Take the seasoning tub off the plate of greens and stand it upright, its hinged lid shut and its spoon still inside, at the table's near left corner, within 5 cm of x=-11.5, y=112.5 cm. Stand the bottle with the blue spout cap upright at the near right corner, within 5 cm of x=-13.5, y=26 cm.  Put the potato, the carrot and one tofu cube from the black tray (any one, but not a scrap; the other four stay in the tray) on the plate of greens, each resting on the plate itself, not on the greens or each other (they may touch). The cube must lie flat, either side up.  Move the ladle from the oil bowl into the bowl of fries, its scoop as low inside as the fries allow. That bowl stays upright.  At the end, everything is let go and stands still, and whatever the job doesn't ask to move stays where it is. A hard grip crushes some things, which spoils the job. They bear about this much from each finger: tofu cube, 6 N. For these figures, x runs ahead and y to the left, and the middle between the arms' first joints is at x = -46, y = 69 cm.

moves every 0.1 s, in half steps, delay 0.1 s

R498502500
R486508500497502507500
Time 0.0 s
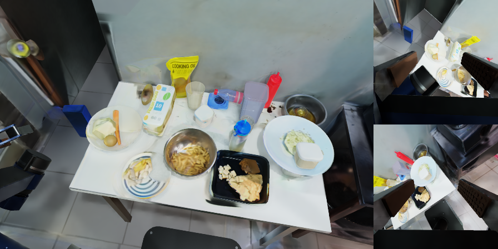C556 R627633296508583555565538434074 L389635335518567572588456519075

R474518500494506515500
R464530500491508522500
R453538498488510526500
R442544493483516533500
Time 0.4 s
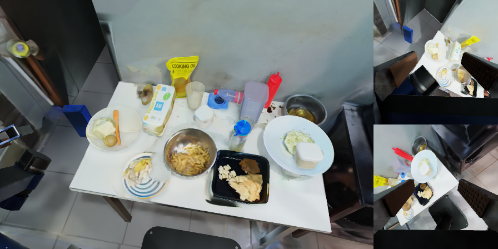C556 R619639296499586550556543429074 L389635335518567572588456519075

R434548491480520538500
R427548488477524542500
R420550481471530547500
R415548478466538550500
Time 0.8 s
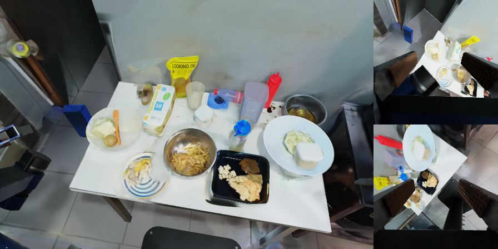C556 R602649294478590537527542414074 L388635335518567572588456519075

R413544478462544553500
R418538479460550553500
R422530484454558554500
R428524492450562555500
